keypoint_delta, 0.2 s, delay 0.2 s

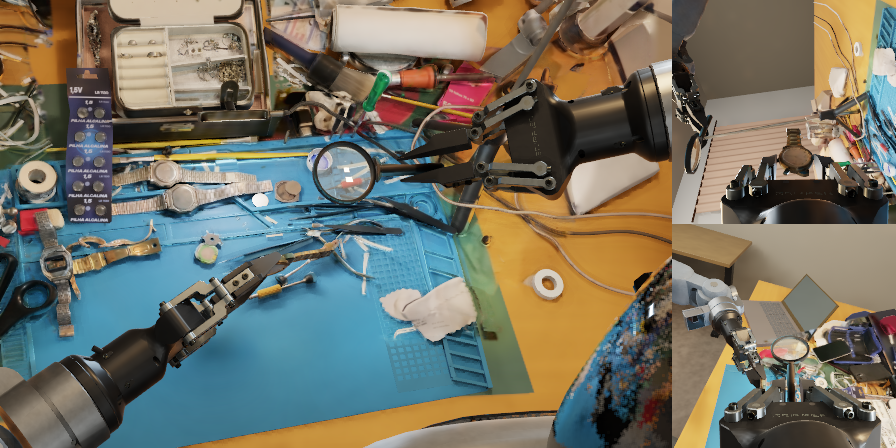R 184 591 371, -85 52 -4, -19 -24 95, 15. L 84 723 332, 74 2 67, -10 99 7, 41. Camera 947, 18 87 46, 98 -20 0

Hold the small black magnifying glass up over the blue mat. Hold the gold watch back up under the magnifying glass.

R471489515497496513502502483 L503498514500399500494485491
